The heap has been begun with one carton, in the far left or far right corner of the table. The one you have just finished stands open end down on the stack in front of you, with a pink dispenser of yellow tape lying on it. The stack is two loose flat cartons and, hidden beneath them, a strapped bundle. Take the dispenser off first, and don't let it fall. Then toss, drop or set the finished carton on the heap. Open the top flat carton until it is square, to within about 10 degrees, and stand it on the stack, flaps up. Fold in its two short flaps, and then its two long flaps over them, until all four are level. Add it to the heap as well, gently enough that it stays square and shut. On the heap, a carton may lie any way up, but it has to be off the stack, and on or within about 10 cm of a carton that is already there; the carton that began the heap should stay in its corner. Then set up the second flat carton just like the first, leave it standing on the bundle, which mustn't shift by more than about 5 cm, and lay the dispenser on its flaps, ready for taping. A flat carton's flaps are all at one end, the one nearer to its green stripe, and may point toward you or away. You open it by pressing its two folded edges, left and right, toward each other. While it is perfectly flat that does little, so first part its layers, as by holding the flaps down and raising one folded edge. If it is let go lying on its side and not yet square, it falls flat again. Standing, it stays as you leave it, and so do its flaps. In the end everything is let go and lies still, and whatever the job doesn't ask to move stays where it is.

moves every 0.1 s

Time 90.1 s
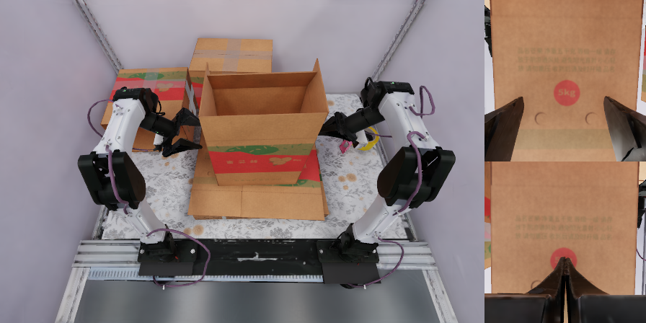C560 R558654364431573502500503400000 L464652360572570500499502600087

R505496491 L496504496493500500500
R502496490 L499504496493500500500
R500495490 L500505495492500499500
R499496490 L500505496492499499500
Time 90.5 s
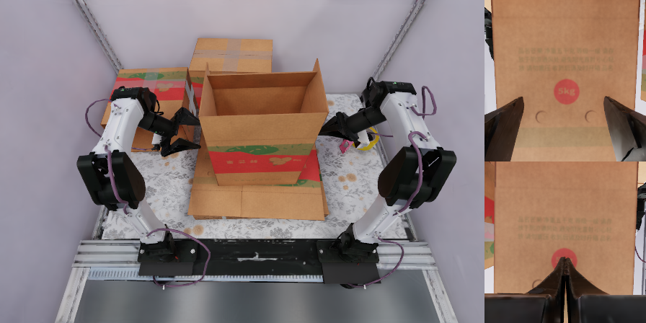C560 R560655364432573503500504400000 L464652360571570500499501600087

R499495490 L500505496492499499500
R499496490 L500504497493499499500
R499496491 L500503498494499500500
R500498493 L500501499497499500500
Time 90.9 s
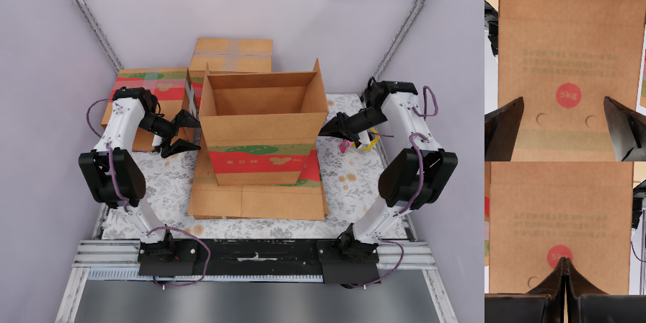C560 R559653362432573502501504400000 L463653359572570496499507600087

R500500496
hold
hold
hold
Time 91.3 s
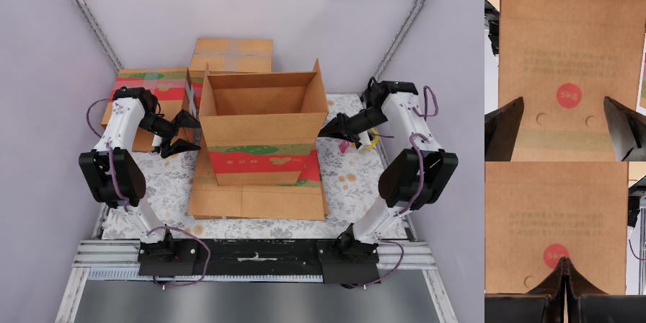C560 R559653361432573501501502400000 L463653359572570495499508600087

hold
hold
hold
hold
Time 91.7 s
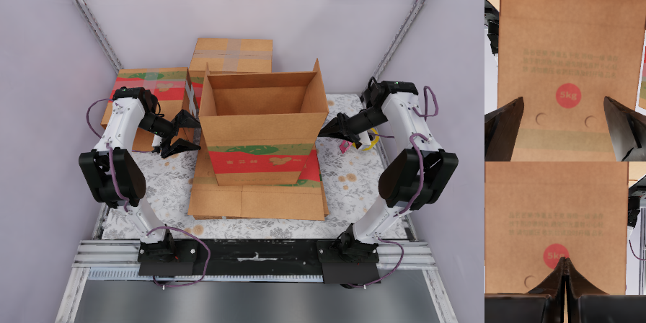C560 R559653362432573501501502400000 L463653359572570495498508600087

hold
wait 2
R500493502507499500500 L501492502509501500460
R500485504515498501500 L502485503517502501460
R500475505523497501500 L502477504525503501460
